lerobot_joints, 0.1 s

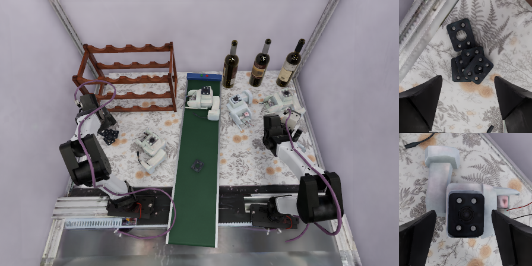R joints 11 77 43 -17 45 29, 316 -351 115, 58 -61 -55, -62 -76 18, 78. L joints 26 92 61 -27 -11 -16, 322 490 91, 39 40 -83, 71 -71 0, 74. Camera -166 -5 987, 48 4 -88, 7 -100 0
{"right_j1.pos": 11.0, "right_j2.pos": 76.9, "right_j3.pos": 42.5, "right_j4.pos": -17.5, "right_j5.pos": 44.8, "right_j6.pos": 28.9, "right_grip.pos": 89, "left_j1.pos": 26.0, "left_j2.pos": 91.8, "left_j3.pos": 61.1, "left_j4.pos": -27.2, "left_j5.pos": -11.1, "left_j6.pos": -16.0, "left_grip.pos": 85}

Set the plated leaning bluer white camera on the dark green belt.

{"right_j1.pos": 9.9, "right_j2.pos": 79.0, "right_j3.pos": 41.3, "right_j4.pos": -11.2, "right_j5.pos": 46.8, "right_j6.pos": 26.3, "right_grip.pos": 89, "left_j1.pos": 26.0, "left_j2.pos": 91.8, "left_j3.pos": 61.1, "left_j4.pos": -27.2, "left_j5.pos": -11.1, "left_j6.pos": -16.0, "left_grip.pos": 85}
